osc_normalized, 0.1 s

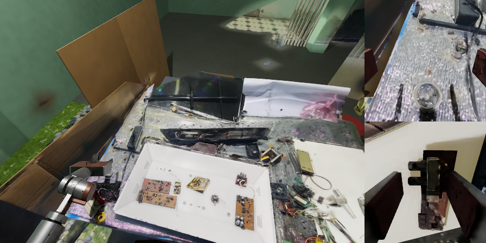R 97 -876 31, 0 0 -100, -56 -83 0, 39. L 556 412 114, 74 0 -68, -1 -100 -1, 84. Base. Camera 62 -2 922, 70 -1 -72, -1 -100 0

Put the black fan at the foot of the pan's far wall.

[-0.003, 0.001, 0.035, 0.000, 0.004, -0.001, 0.12, 0.000, 0.000, 0.000, 0.000, 0.000, 0.000, -1.00, 0.000, 0.000, 0.000]
